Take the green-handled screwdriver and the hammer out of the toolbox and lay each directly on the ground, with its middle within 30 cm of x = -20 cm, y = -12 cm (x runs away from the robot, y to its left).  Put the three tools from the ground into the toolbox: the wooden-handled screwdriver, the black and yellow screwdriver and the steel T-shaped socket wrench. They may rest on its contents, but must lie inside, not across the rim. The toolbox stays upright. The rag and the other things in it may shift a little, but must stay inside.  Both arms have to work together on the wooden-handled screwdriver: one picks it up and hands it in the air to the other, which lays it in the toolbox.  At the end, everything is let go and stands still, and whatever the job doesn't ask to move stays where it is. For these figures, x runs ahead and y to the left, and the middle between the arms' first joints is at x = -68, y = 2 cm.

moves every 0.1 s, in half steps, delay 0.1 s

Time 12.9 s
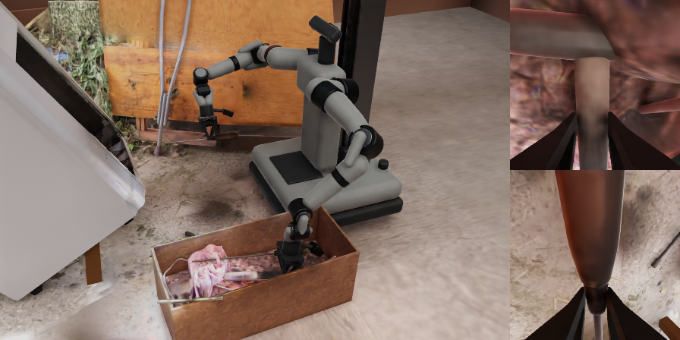C534 R452770702511594467525465410018e505699763 L526803544487599489525493403024e582686566

L498396499
L484366496495500502490
L476356502494500504490
L476360508
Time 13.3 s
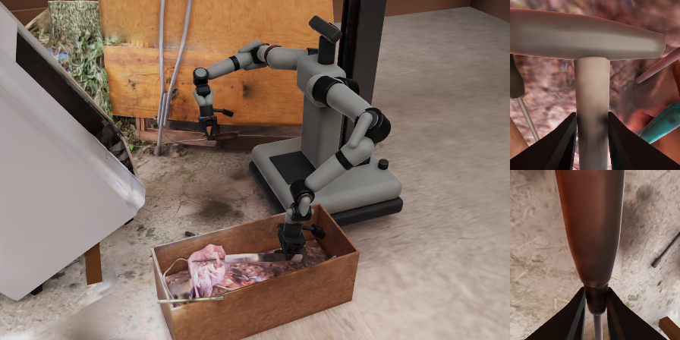C534 R452770702511594467525465410018e505699763 L525781548486598490525493403024e586672568

L479368511
L486402503
L485430499
L493464495
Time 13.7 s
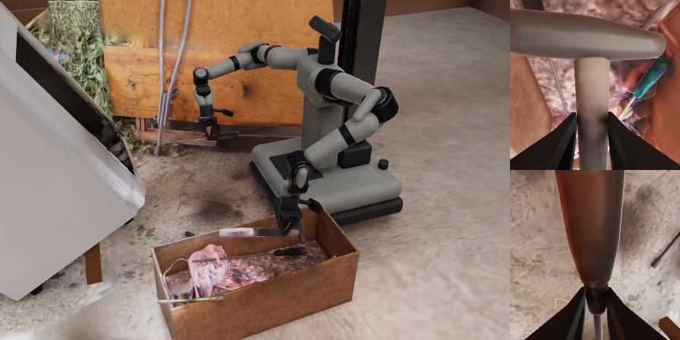C534 R452770702511594467525465410018e505699763 L522764551486598489525493403024e589661571

L498480495
L496488494
L496488494
L495488496
L496488494
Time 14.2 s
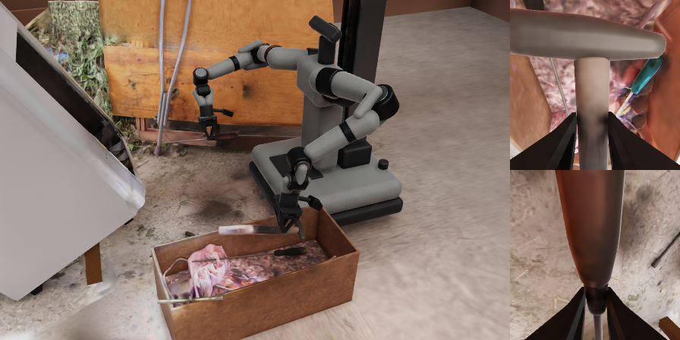C534 R452770702511594467525465410018e505699763 L522762551486598489525493403024e589660571

L496490494
L499494497
hold
hold
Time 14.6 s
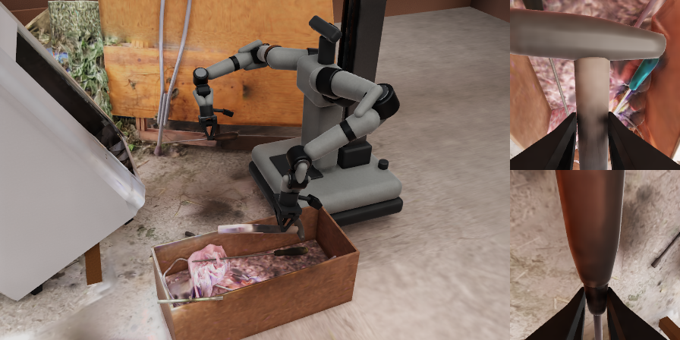C534 R452770702511594467525465410018e505699763 L521761550485598488525492404024e589659571

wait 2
L493500514501502498490
L485498529
L461492564503506499490
L443490594504512500490
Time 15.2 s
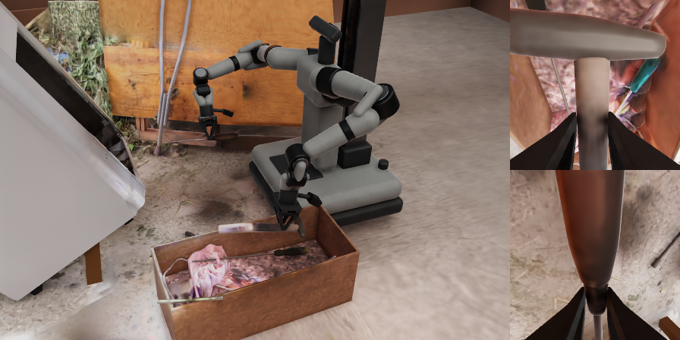C534 R452770702511594467525465410018e505699763 L520760555488598487525490404024e588660571

L432486613507516498490
L431486615505514498490
L429488616504514500490
L429490621504516500490
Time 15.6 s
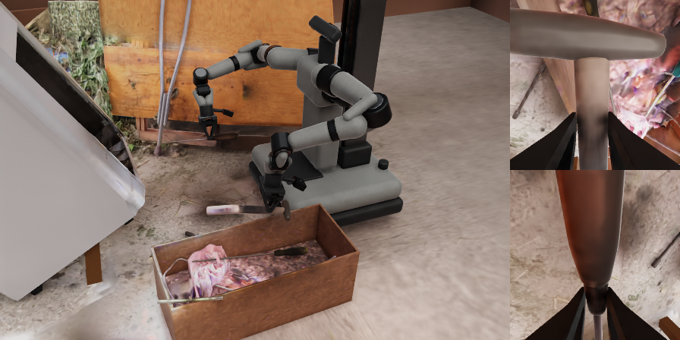C534 R452770702511594467525465410018e505699763 L509758573489599490518492402024e583666569

L432506620507516498490
L431518621508516496490
L432538613506514496490
L434548612507516498490
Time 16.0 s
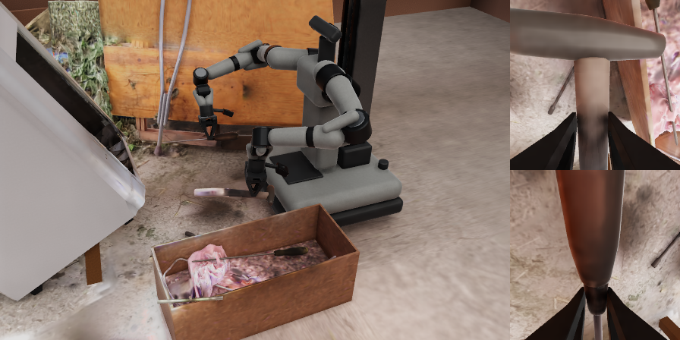C534 R452770702511594467525465410018e505699763 L497759595491599493508494401024e570679567

L439568605507516498490
L447586595508514496490
L454600583506512496490
L462606580506512496490
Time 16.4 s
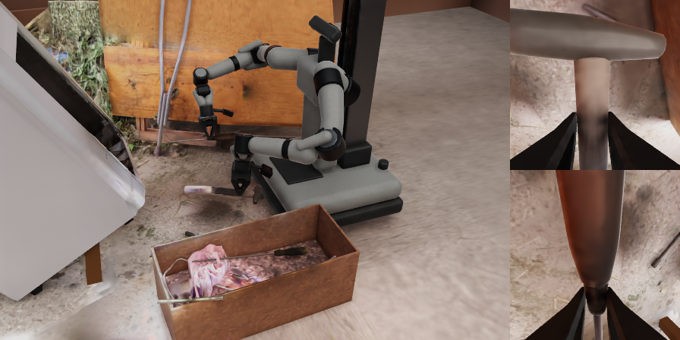C534 R452770702511594467525465410018e505699763 L484776613494600497499497400024e553699573

L466606573505510498490e455610558
L470604568507510498490e463608563
L481606557507508498490
L488608549507504498490
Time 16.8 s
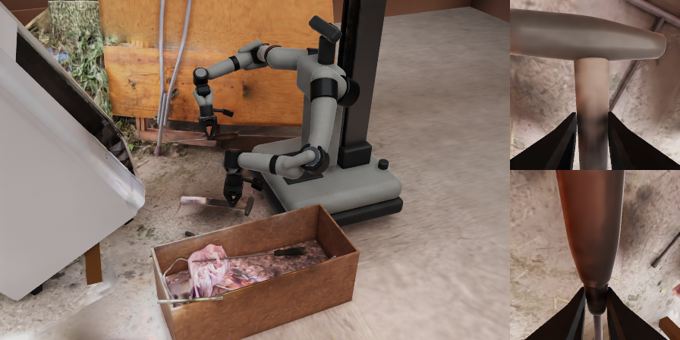C534 R452770702511594467525465410018e505699763 L478794621494600497494497400024e546715581

L494606538507502498490
L497602535506502500490
L500582530
L498566529
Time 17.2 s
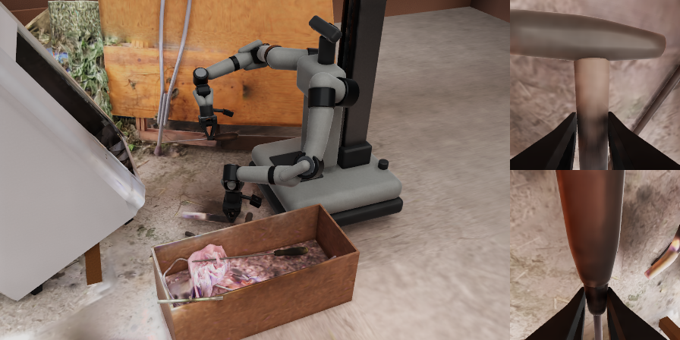C534 R452770702511594467525465410018e505699763 L478818624496600498492498400024e543728592

L491540524
L492522522
L493508523504502501520
L495504519502502501520
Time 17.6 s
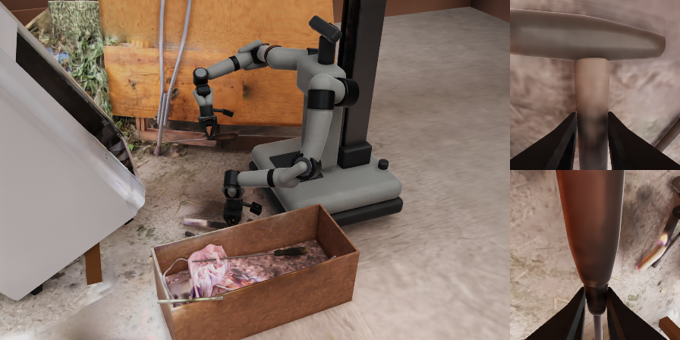C534 R452770702511594467525465410018e505699763 L478823625496600498493498400025e542731596

L497502518502502501518
L500504513
L503506510
L505506510
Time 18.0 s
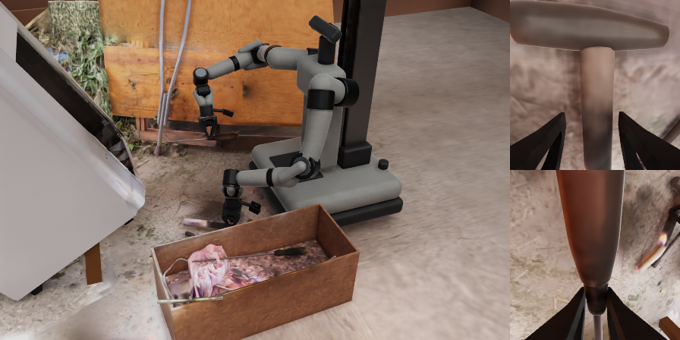C534 R452770702511594467525465410018e505699763 L476823626495600499492498400042e541731596

L503504510
L502502507
L500500504
hold
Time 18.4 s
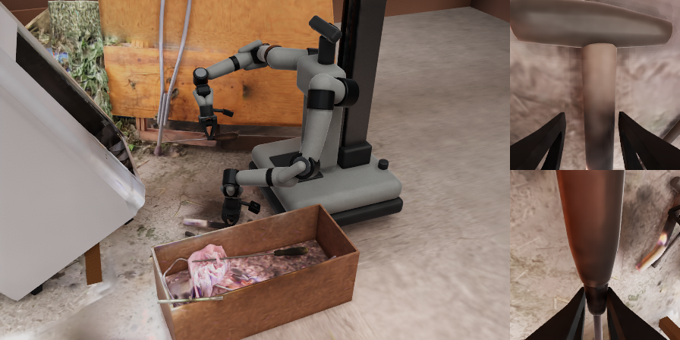C534 R452770702511594467525465410018e505699763 L476823627495600499492499400042e541731596

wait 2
L502484501
L502468501
L500438489500502500500
L506422472498506499500
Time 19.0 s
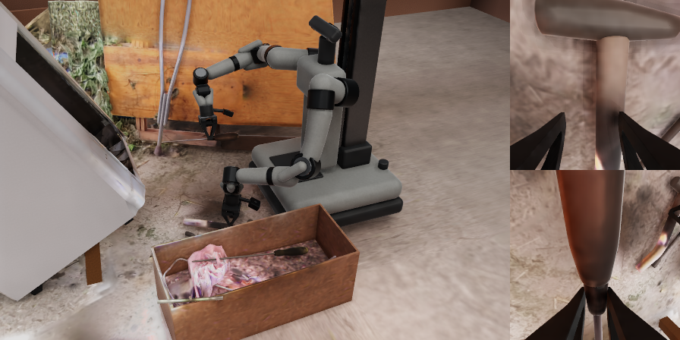C534 R452770702511594467525465410018e505699763 L476819629494600501492501400042e542730595

L499436429499518504500
L497462401498530506500
L507494374497536503500
L509504373497540503500e484406458
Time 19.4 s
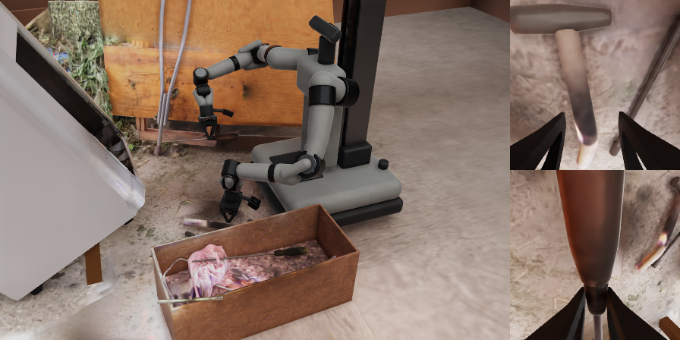C534 R452770702511594467525465410018e505699763 L476809617492600504476501403042e544722587

L501502400497528503500e473406470
L490488417494518504500
L478482457497508507500
L486488486
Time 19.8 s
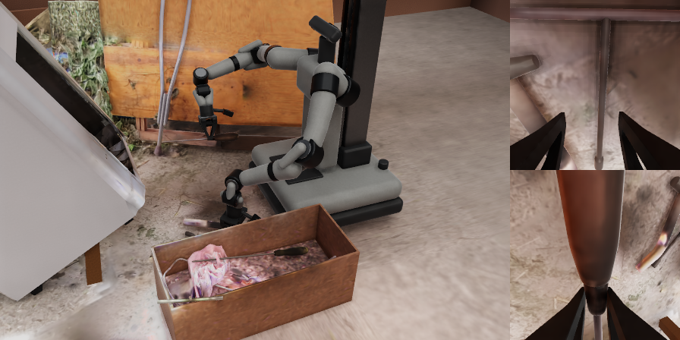C534 R452770702511594467525465410018e505699763 L477809599490599503458499409042e541709582

hold
hold
hold
L497514501
L495526502
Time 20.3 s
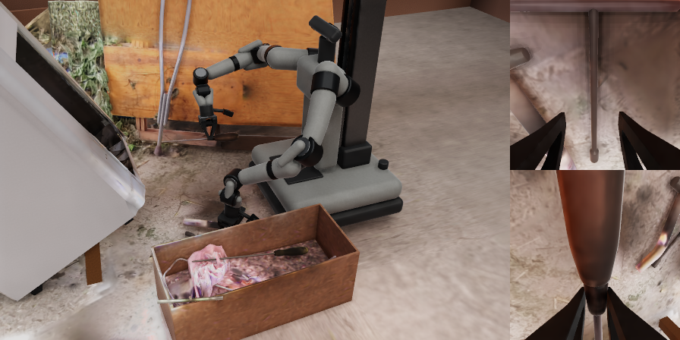C534 R452770702511594467525465410018e505699763 L476810599490599504458499409042e539708583

L489548507
L479560511
L478558513
L475548516
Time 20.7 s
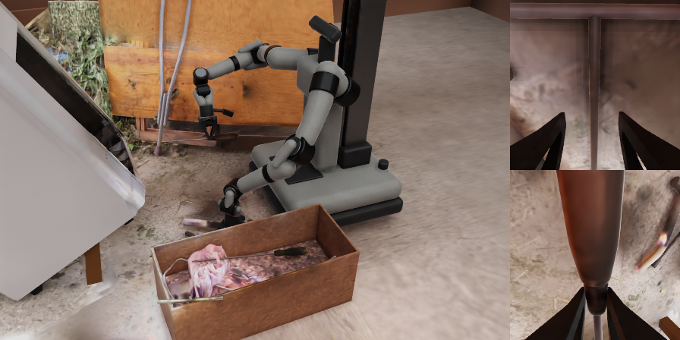C534 R452770702511594467525465410018e505699763 L476821600491600504459500409042e534710589

L480530514
L488520510
L493512508
L495508502
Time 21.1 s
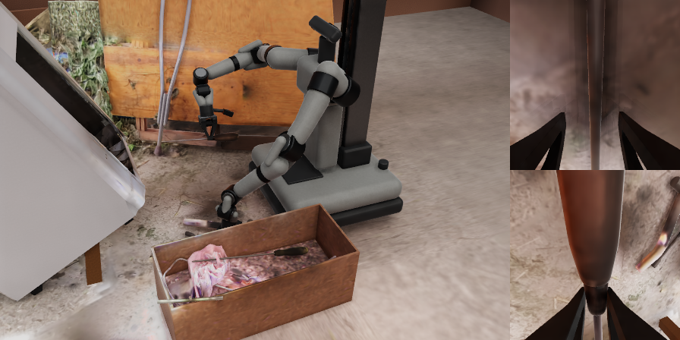C534 R452770702511594467525465410018e505699763 L473827601490599504458499409042e528713597

L497502503500500500460
L499500502500500500460e492494510
L499500504500498500471e493494508
L494498504500498500491
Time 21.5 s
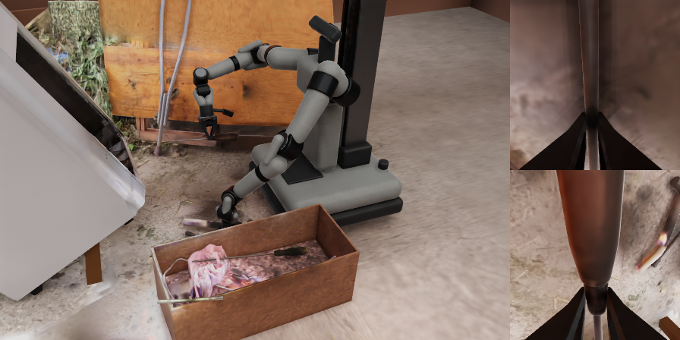C534 R452770702511594467525465410018e505699763 L474828601491600503458499409009e526713599

L497498503500500500491
L496498505500500500491
L496480505
L496462509
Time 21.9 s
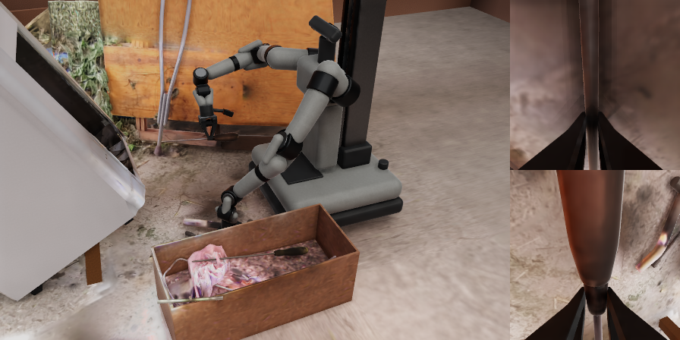C534 R452770702511594467525465410018e505699763 L473828602491600504458500409009e526711598

L505422521500490500491
L515392518496476500491e528410431
L525378518494472498491e534404432
L528382517495470496491
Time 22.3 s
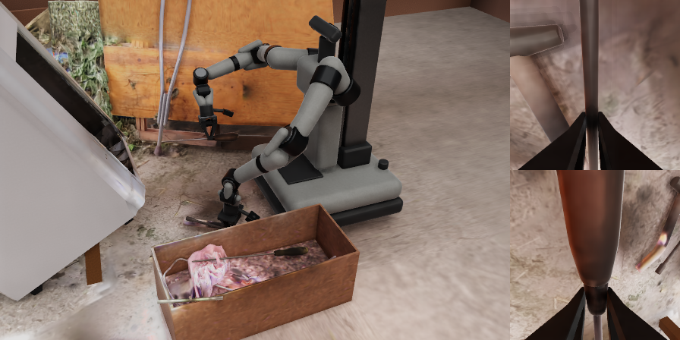C534 R452770702511594467525465410018e505699763 L477810613492600504469501405009e531700589

L521412512497476497491
L514442503496484499491
L505474491496492500491
L502490488
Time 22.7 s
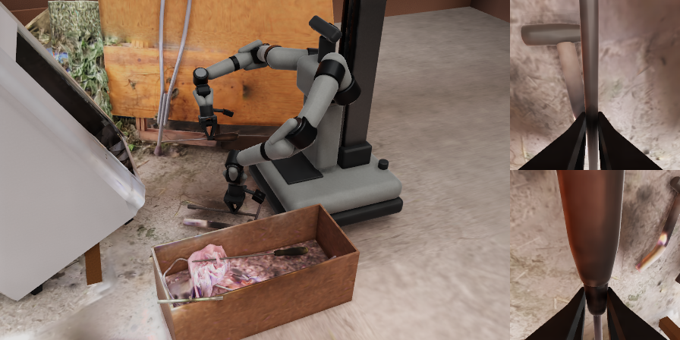C534 R452770702511594467525465410018e505699763 L480798617493600503479501402009e535691583

L502498488
L502498490
L501496492
L501496492
